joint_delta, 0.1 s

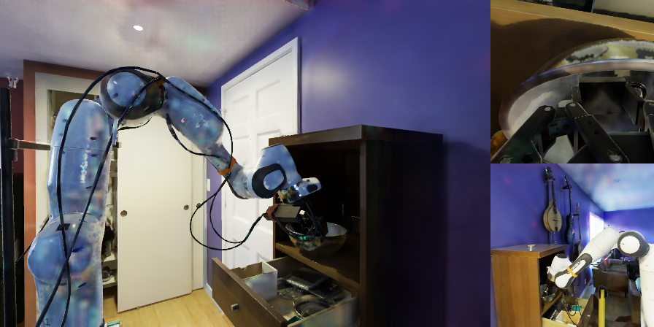R joints 0 5 -4 -127 -8 160 -6, 649 -49 258, 46 -8 -89, -14 98 -16, 46. Camera 97 -627 513, 45 89 0, 89 -45 1

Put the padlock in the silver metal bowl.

R503507501519498471502460
